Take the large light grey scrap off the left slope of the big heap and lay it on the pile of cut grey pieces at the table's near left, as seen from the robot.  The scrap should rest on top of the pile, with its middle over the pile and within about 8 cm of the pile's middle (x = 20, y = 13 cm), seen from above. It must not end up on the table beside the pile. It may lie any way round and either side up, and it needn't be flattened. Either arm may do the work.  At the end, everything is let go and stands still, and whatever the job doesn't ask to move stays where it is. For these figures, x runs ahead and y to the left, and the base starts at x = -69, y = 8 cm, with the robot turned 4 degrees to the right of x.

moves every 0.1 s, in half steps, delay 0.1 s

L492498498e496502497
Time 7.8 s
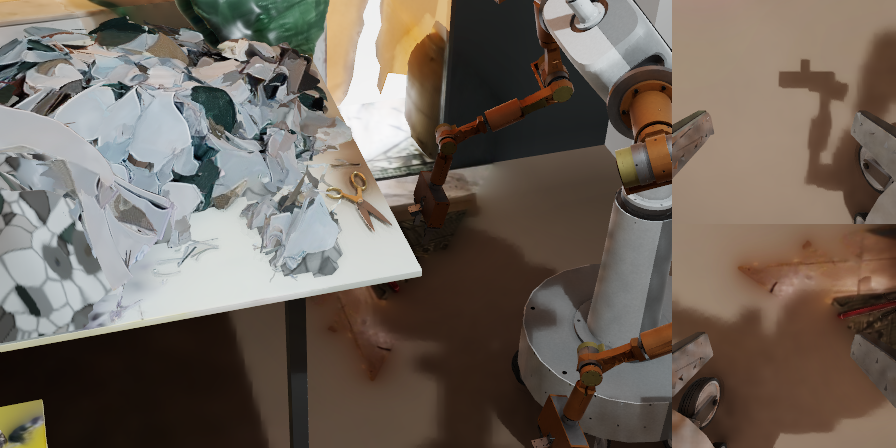C538 R565998882479598495479501598084e655890906 L623997666476597495486501599084e712884678 E500535

R505504505 L469496490501498504500e484508487
R505504505 L436488481504498509500e469516471
R505502505 L404476473508498512500e451524458
R504502503 L374462467509496514500e435528446
L347446461509496518500e421528435
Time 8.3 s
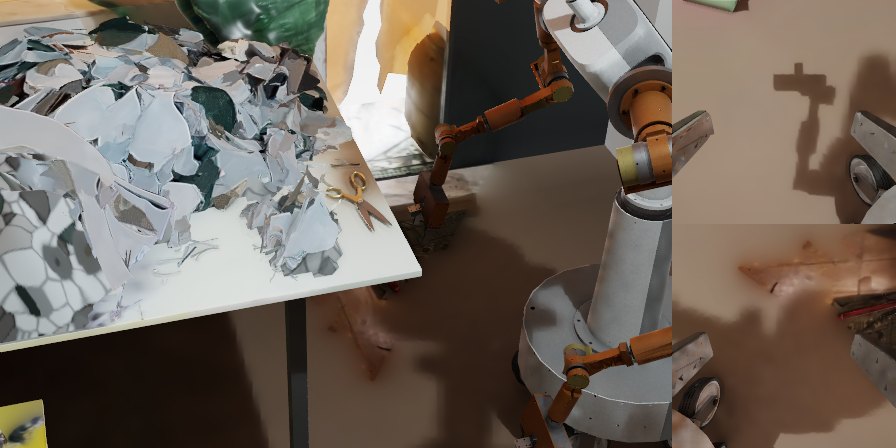C538 R565998882479598495479501598084e655890905 L608993664471596500484495599084e705887672 E500535

L327426455510498520500e407526426
L313404454514500523500e394520418
L302382458515500526500e385510412
L301356456515502526500e376498406
L306332461519504526500e372484405
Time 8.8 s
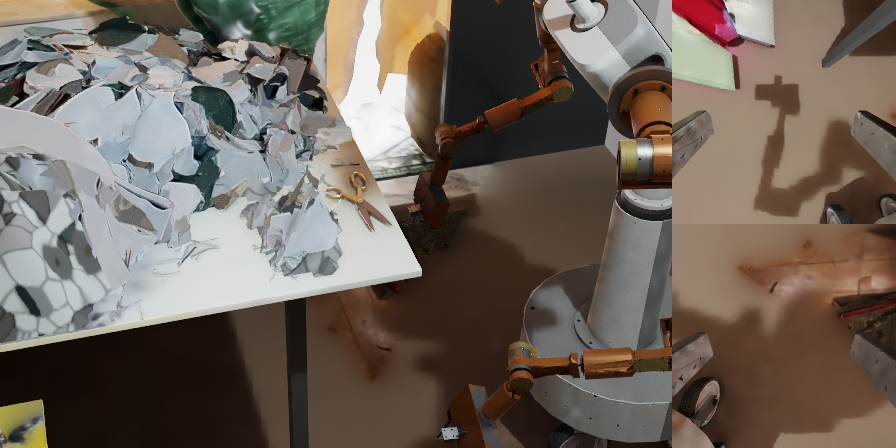C538 R565998882479598495479501598084e655890905 L560968654452587512485479597084e679891651 E500535

L312306460517506528500e371468401
L330288464517508528500e377454402
L349270470517510528500e382440407
L376260475515510526500e394426409
L403252476513512525500e406414412
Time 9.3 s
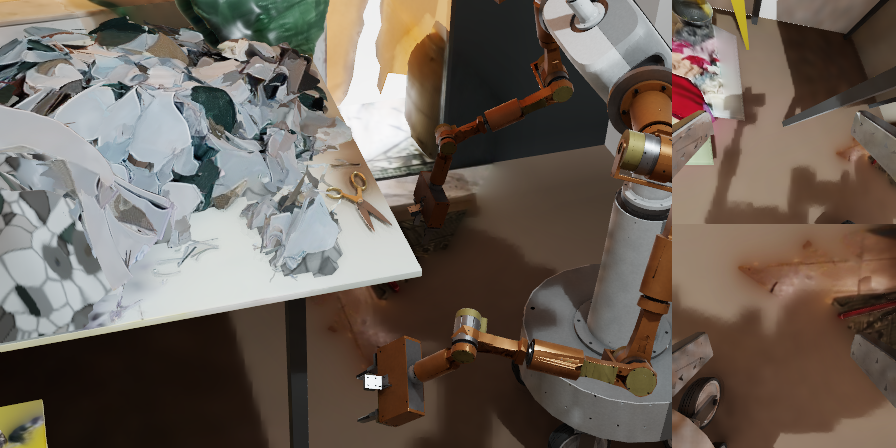C538 R565998882479598495479501598084e655890905 L516914647435570530500461592084e647881626 E500535

L430254484514514523500e420408419
L456260485512514523500e435404426
L480270488512514523500e452406433
L501286486508512520500e467406438
L516304491507512518500e478410445
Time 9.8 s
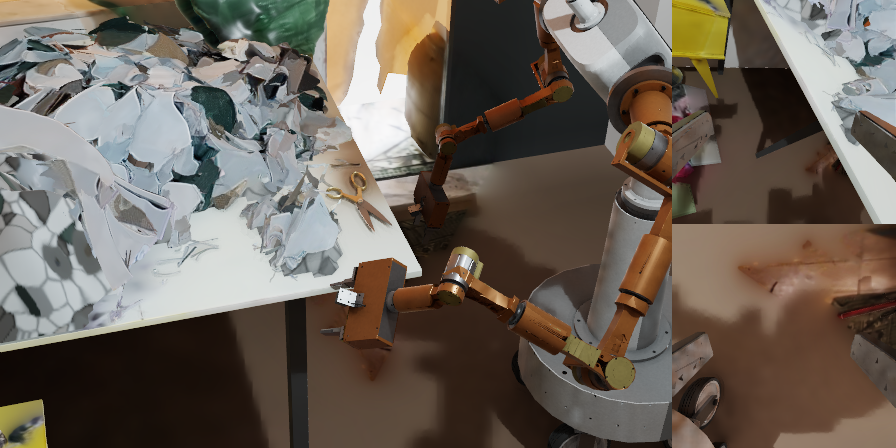C538 R566998882479598495479501598084e655890906 L503852645428552547522452585084e629857605 E500535

L528326493505512515500e489418453
L534352494505510513500e497430463
L536378495504508511500e504442470
L533406496502506509500e505454476
L525432497503504507500e505468485
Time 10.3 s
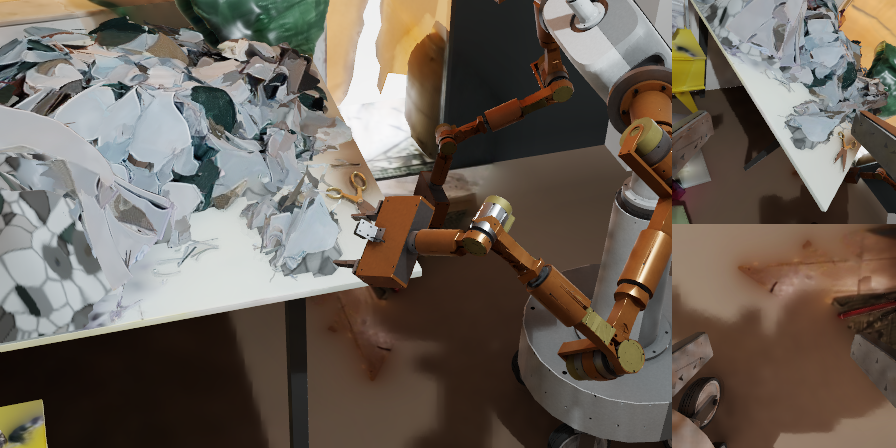C538 R566998882479598495479501598084e655890906 L512813645429542556536452580084e627838595 E500535

L513462496e504482493
L503484495e500494498
L499494496
L497496495
L499498496
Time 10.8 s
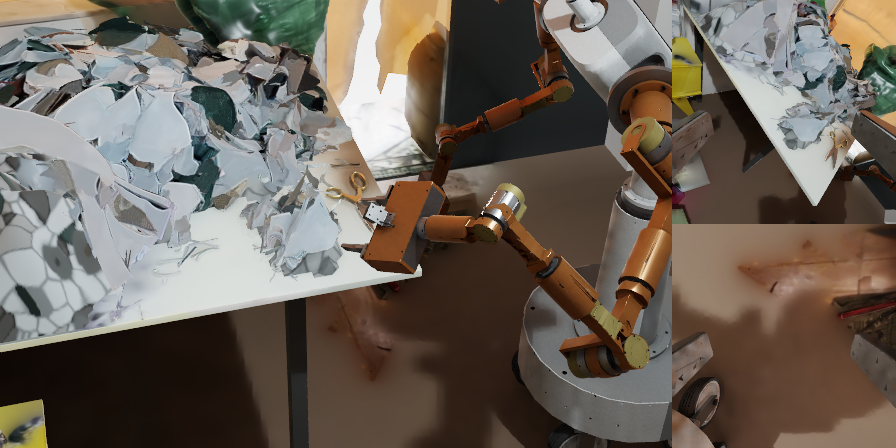C538 R566998882479598495479501598084e655890906 L515806645429540558538452579084e626834593 E500535

L498496498
hold
B505499494
B509497489
B514496484
B517495482
B518495480
B518494480
B517494480
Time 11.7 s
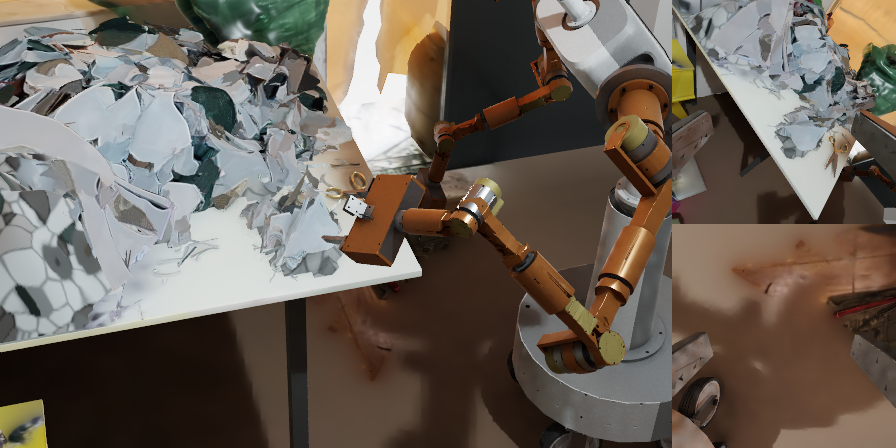C538 R564998886479598496482501598084e654890907 L505806651431540560540453578084e616834595 E500535

B517494480
B517494480
B518495480
B518495480
B518495480
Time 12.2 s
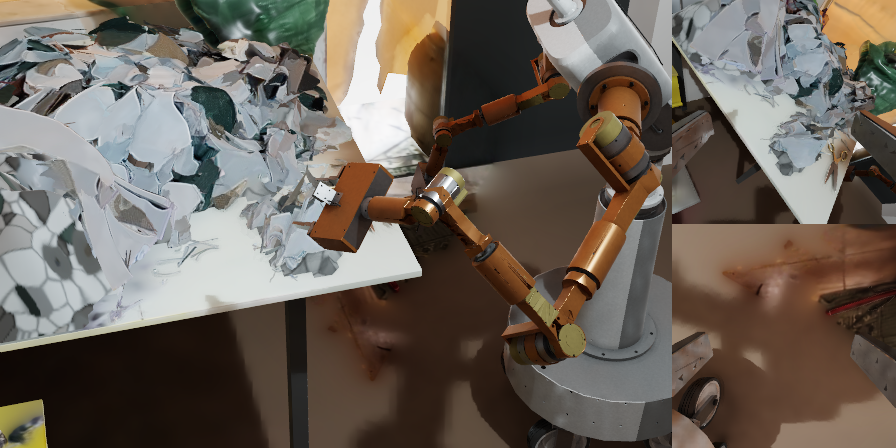C538 R563998893479598497487501599084e653890910 L492806661434540563544452576084e600834600 E500535

B518494480
B517494480
B517494480
B517494480
B518495480
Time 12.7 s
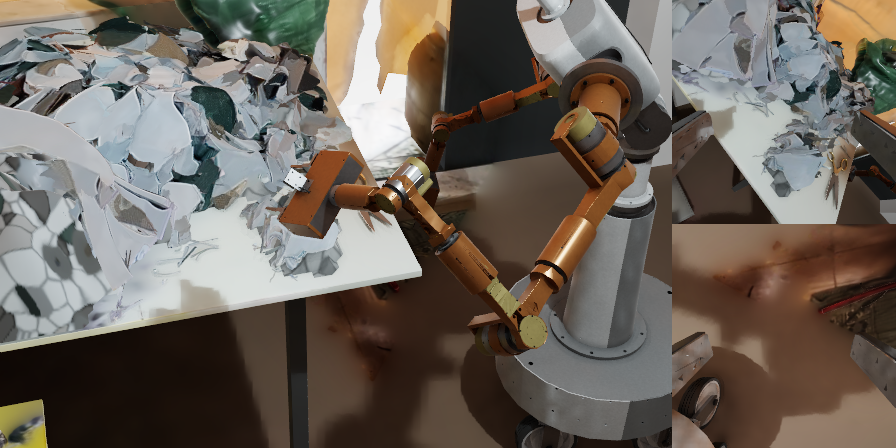C538 R562998900478598498492501600084e653890912 L480806672437540566548452574084e585834605 E500535

B518495480
B518495480
B518494480
B517494480
B517494480
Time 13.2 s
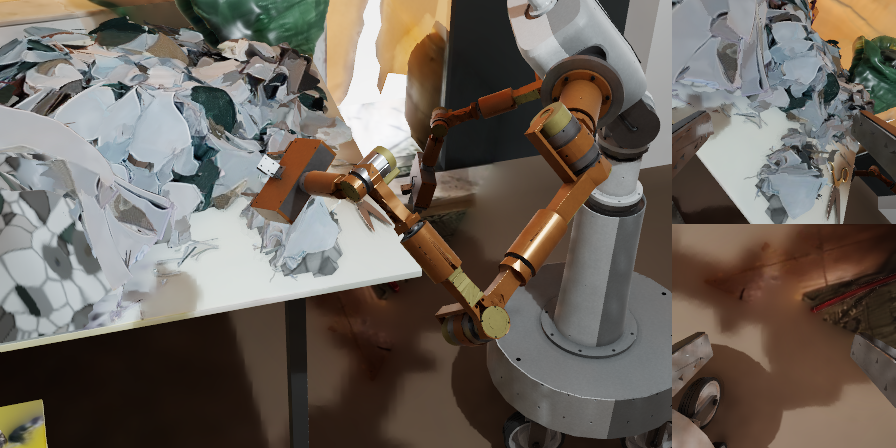C538 R561998907478598499497501600084e653890914 L468806683440540569551452572084e570834611 E500535

B517494480
B518495480
B513496485
B509497490
B504498495
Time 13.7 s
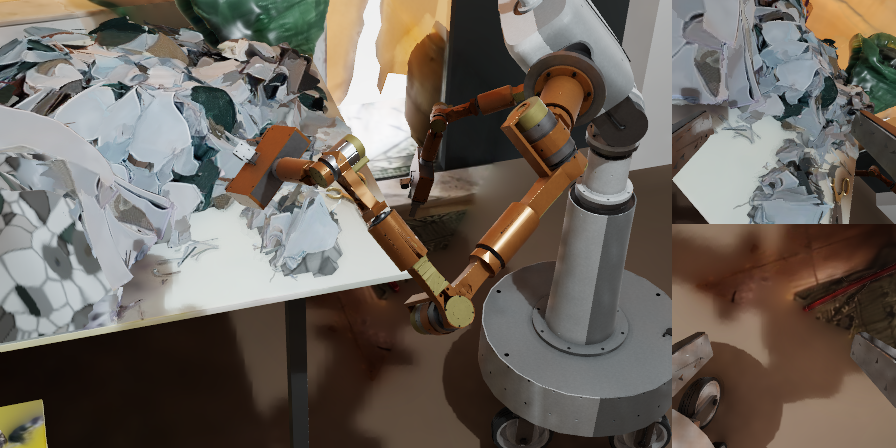C538 R560998914478598500501501600084e653890917 L458806694443540572554452569084e557834618 E500535

hold
hold
hold
hold
L494506506500502500500e494502504
L481522525496504500500e481504515
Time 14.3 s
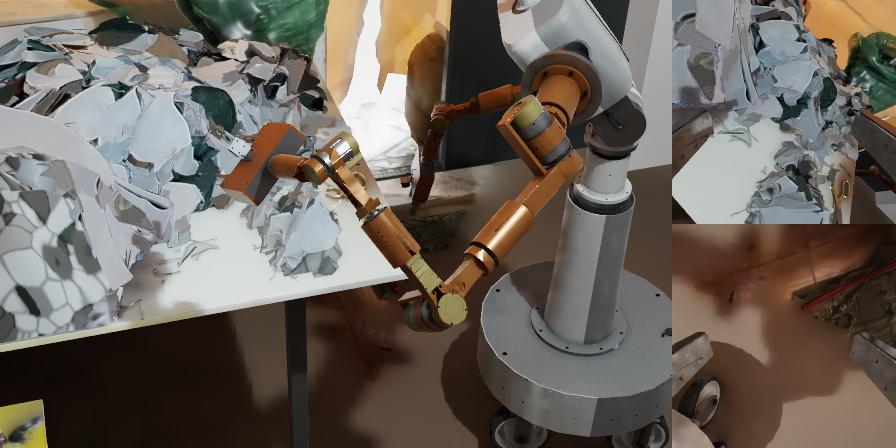C538 R561998915478598500502501600084e653890917 L456806696444540573555452569084e553834620 E500535

L466540549492508500500e463506529
L453554576486512502500e446506544
L445562600482514505500e432504556
L442568622476518507500e422496569
L440568638472520511500e415486579
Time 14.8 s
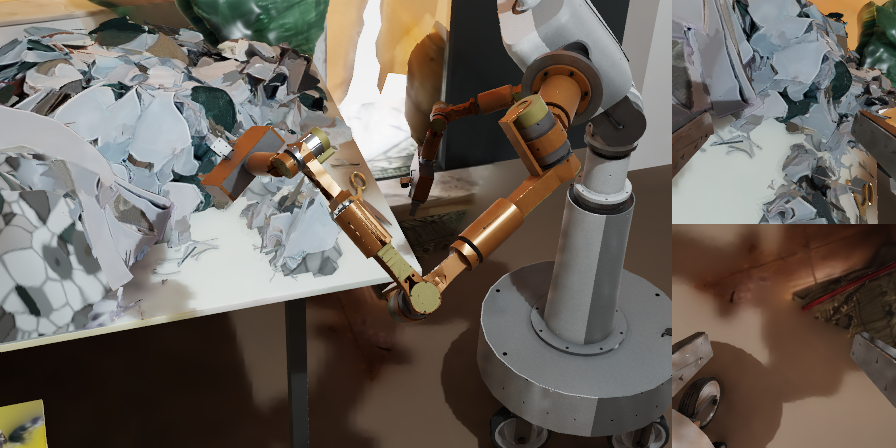C538 R561998914478598500502501600084e653890917 L445820713450548572562462569084e542834630 E500535

L445562648468522513500e413476587
L451556650463524517500e413464595
L457546645461524521500e419456597
L460532633461524523500e429448594
L466524617463522523500e441446588
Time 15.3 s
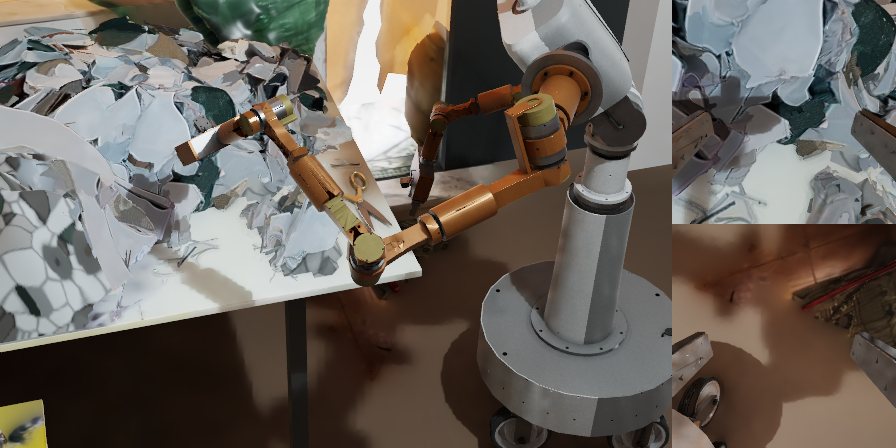C538 R561998915478598500502501600084e653890917 L432835751456563563580495560084e520827653 E500535

L469512597465518523500e453446578
L477506577469516521500e464452565
L484502555479512517500e476464547
L491498530488506510500e487478526
L496498510494502504500e494492510
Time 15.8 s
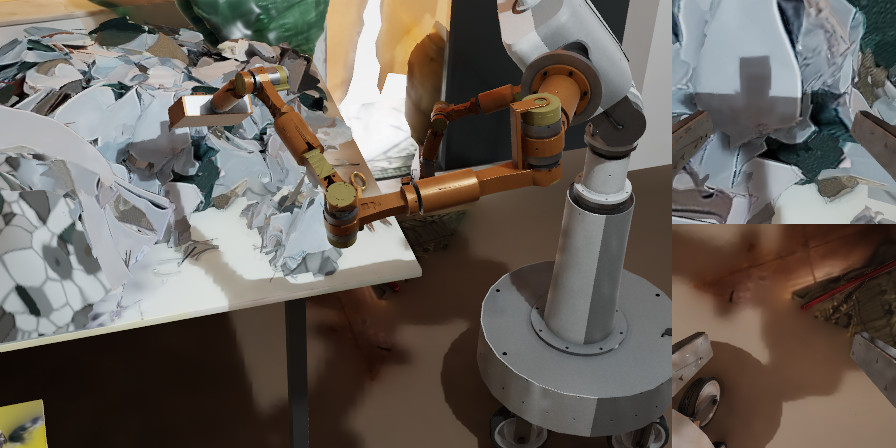C538 R561998915478598500502501600084e653890917 L425838774452570553586525545084e509815671 E500535

hold
hold
hold
hold
L496508504500500500461
L490514508500500500461
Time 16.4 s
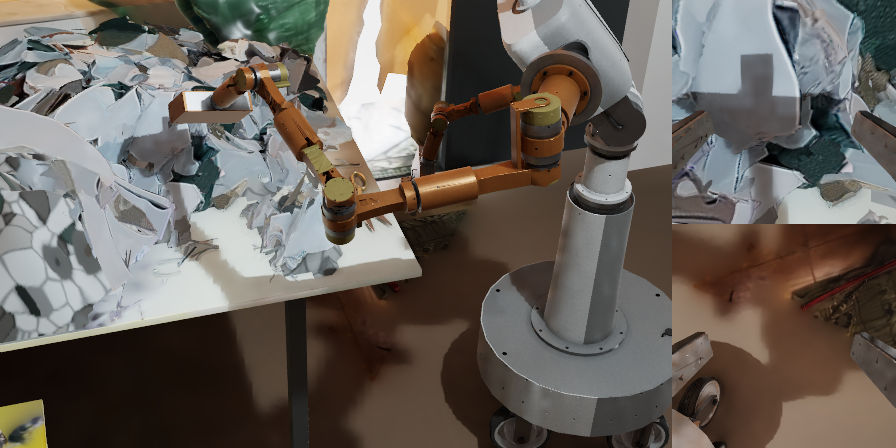C538 R561998915478598500502501600084e653890917 L425838774452571552586527544074e508814673 E500535

L490514508500500500481
L492512506
L492512506
L494510506
L494510506
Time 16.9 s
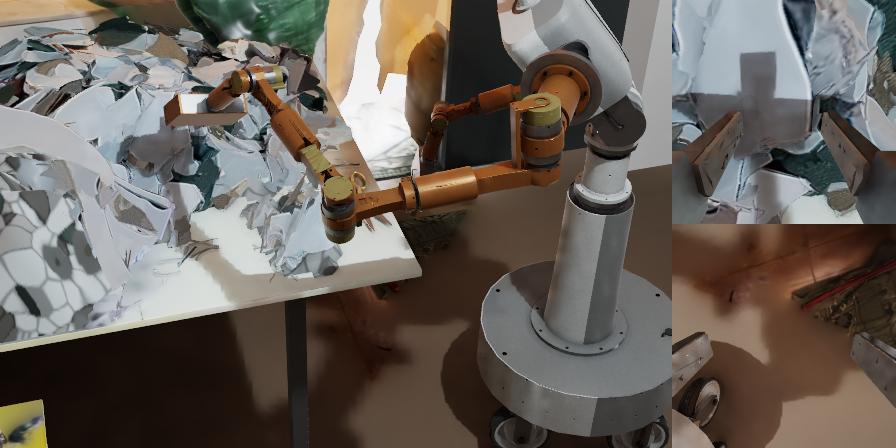C538 R561998915478598500502501600084e653890917 L422840775451570552585527545046e508815675 E500535

L494510504
L496508504
L496506504
L496506504
L498508504
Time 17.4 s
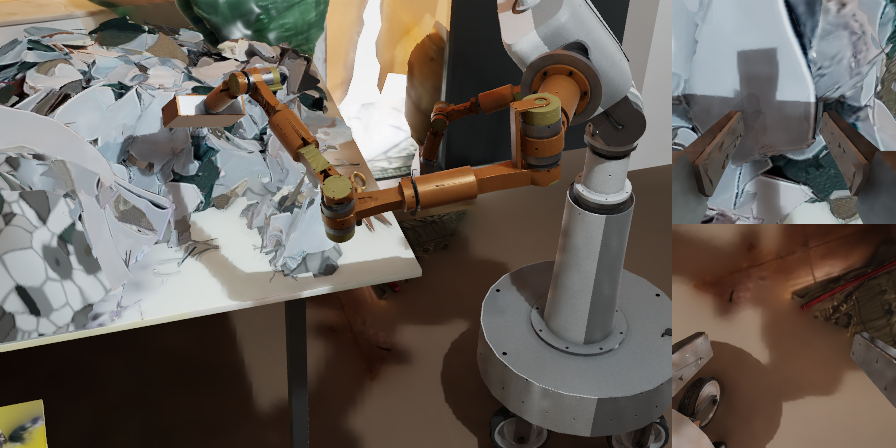C538 R561998915478598500502501600084e653890917 L421842777451570552585527545046e508815676 E500535

L498506502
L496506502
L496506502
L498504502
L498504502
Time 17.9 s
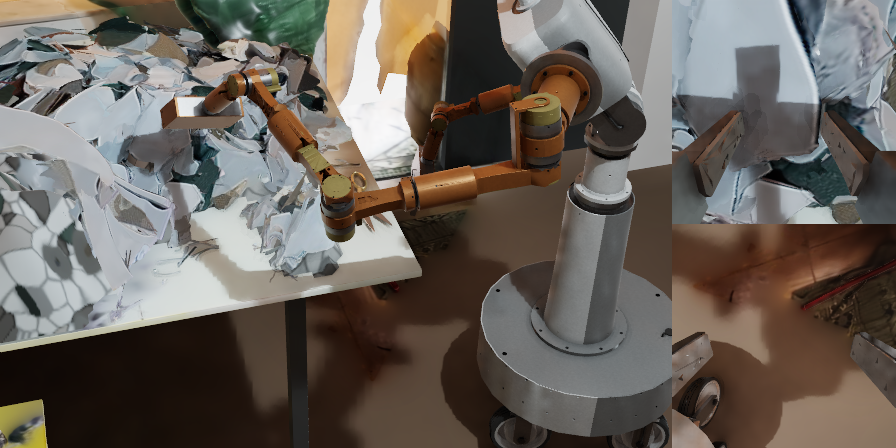C538 R561998915478598500502501600084e653890917 L420843777451570551585527545046e507816677 E500535

L498504502
L498506502
L498506502
L498504502
L498504502
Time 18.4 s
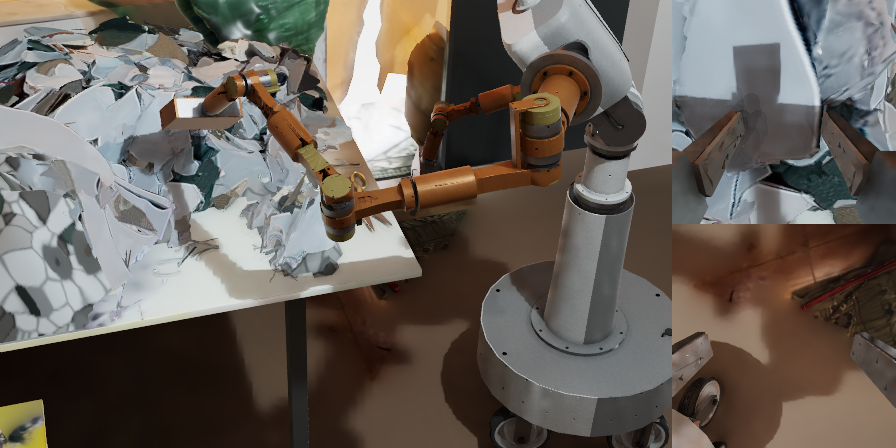C538 R561998915478598500502501600084e653890917 L419844778451570552585527545046e507816678 E500535

L498504502
L498504502
L498504502
hold
hold
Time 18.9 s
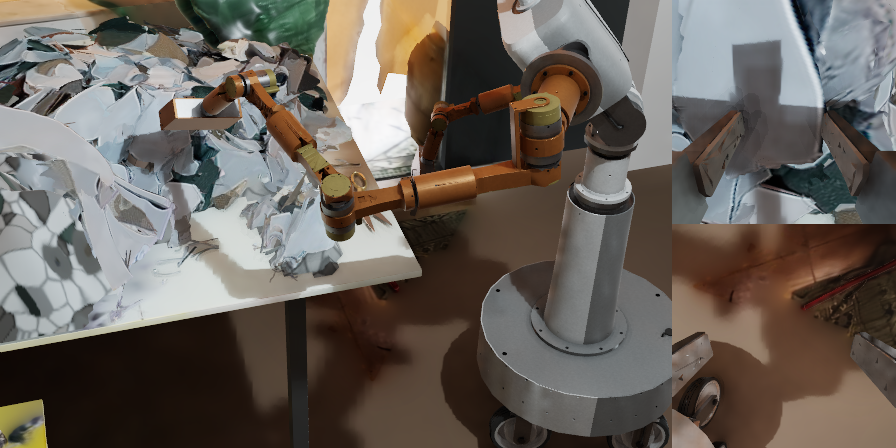C538 R561998915478598500502501600084e653890917 L419845778451570551585527545046e507816678 E500535

hold
L500500500500498498460
L500502500500498498460
L500500500500500500475
L500500498500500500486
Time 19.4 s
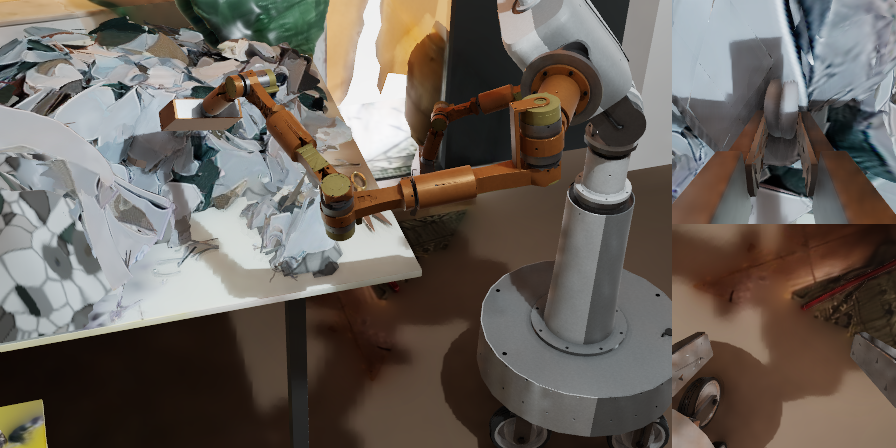C538 R561998915478598500502501600084e653890917 L419845778451571551585527545015e507816679 E500535

L500502500500500500486
L500502500500500500486
hold
hold
hold
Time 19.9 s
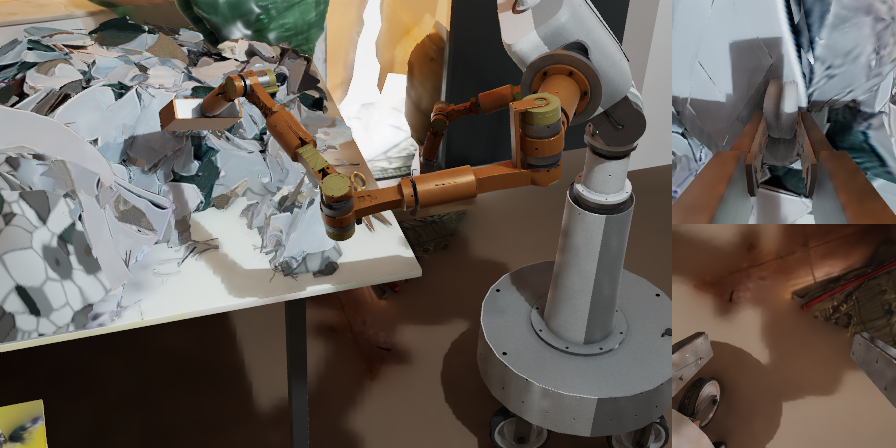C538 R561998915478598500502501600084e653890917 L419845778451570551585527545015e507816679 E500535

hold
L502490496
L504480492
L504474488
L506474490
L504476490
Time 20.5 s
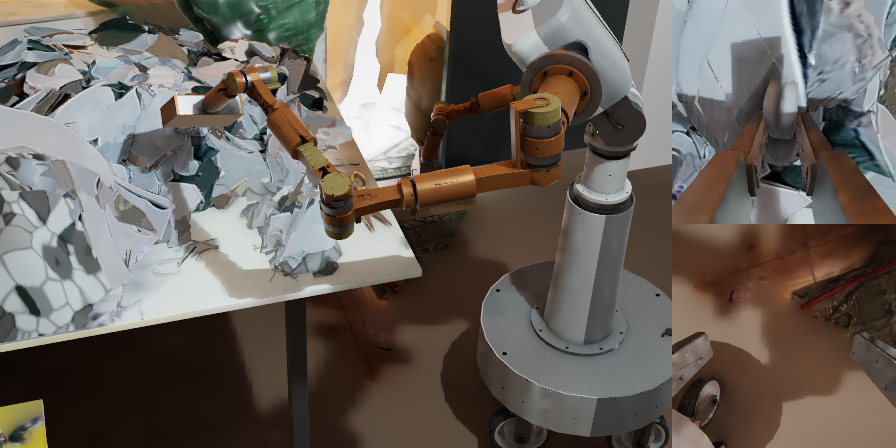C538 R561998915478598500502501600084e653890917 L420842778452571551586527544015e507815678 E500535

L504476490
L504478490
L504476494
L502474496
L502472498
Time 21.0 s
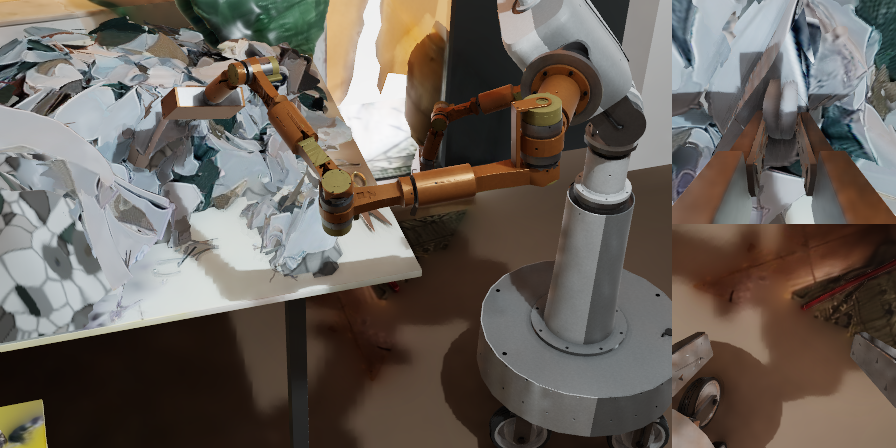C538 R561998915478598500502501600084e653890917 L421836776452571551586527544015e507812676 E500535

L502472498
L502472498
L504472498
L504476498
L500488500
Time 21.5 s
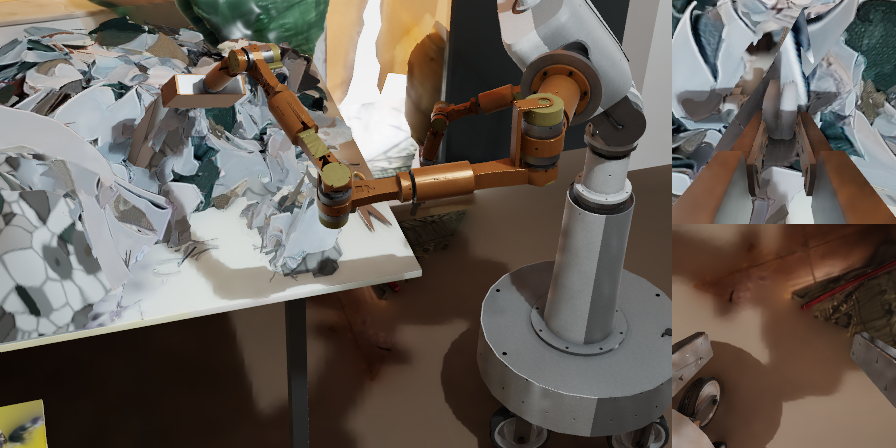C538 R561998915478598500502501600084e653890917 L422828775451571551586527544015e506808677 E500535

hold
hold
hold
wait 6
L510506498498502498490e500498496
L538518489490506492490e502494488
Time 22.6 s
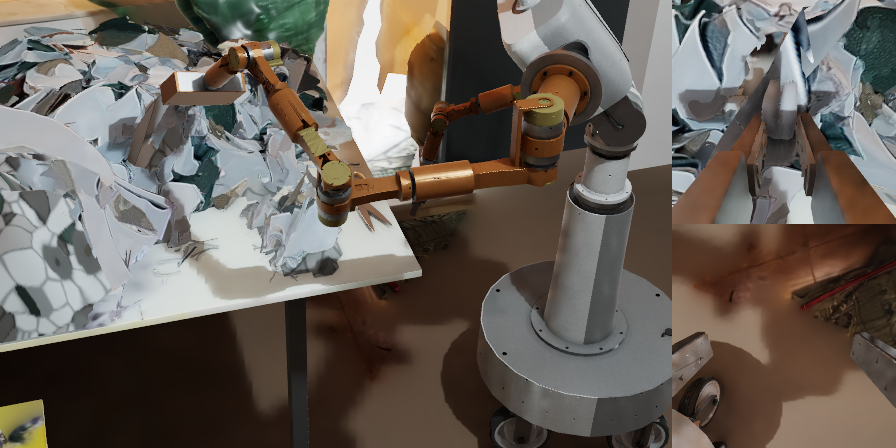C538 R561998915478598500502501600084e653890917 L422827775452571551586526544014e506807676 E500535

L573534475479512485490e505488478
L606548458471518477490e507482470
L632558439465522473490e511478462
L647558420459526472490e512476457
L654554402455528470490e514476457
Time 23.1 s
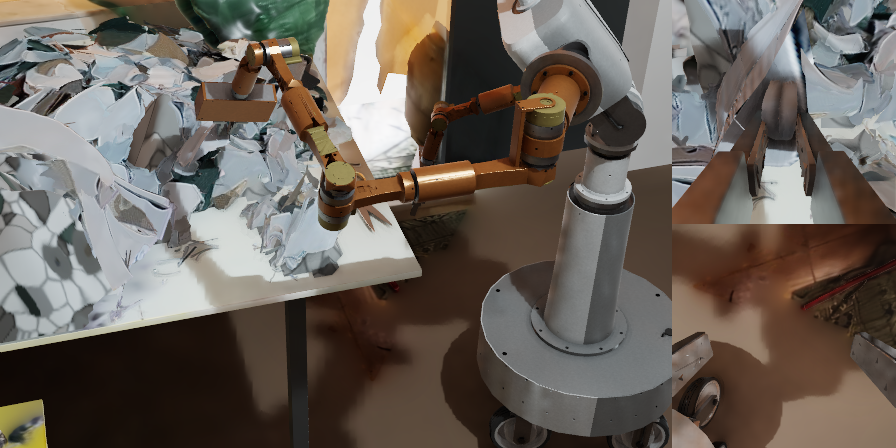C538 R561998915478598500502501600084e653890917 L449839764474589537596518524014e508803669 E500535

L654546392455528468490e514478457
L642534391459528470490e517480461
L618522397463526475492e515484465
L587512417471518481492e511488474
L552504450484510489492e507494484
